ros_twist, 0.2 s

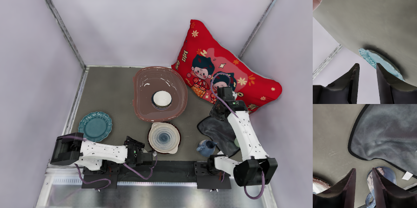R 253 -315 176, 43 -21 -88, -50 -86 -4, 25. L 136 165 90, 70 7 -72, -69 35 -63, 25. Camera -141 22 977, 50 -1 -87, 1 -100 2

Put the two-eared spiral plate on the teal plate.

right_twist: {linear: {x: -0.085, y: -0.120, z: -0.005}, angular: {x: -0.03, y: 0.00, z: -0.08}}
right_gripper: {position: 0.026}
left_twist: {linear: {x: -0.016, y: -0.093, z: 0.010}, angular: {x: 0.01, y: 0.27, z: -0.51}}
left_gripper: {position: 0.025}
